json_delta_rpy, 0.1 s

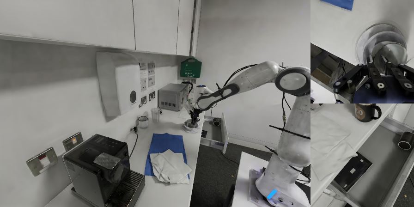R 546 -107 81, 10 -8 -99, 76 -64 13, 22. Camera 228 782 606, 60 -71 -36, -76 -65 0

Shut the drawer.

{"arm": {"position": {"x": -9.7, "y": -7.2, "z": 5.2}, "rotation": {"roll": 1.1, "pitch": -1.1, "yaw": -1.3}}}
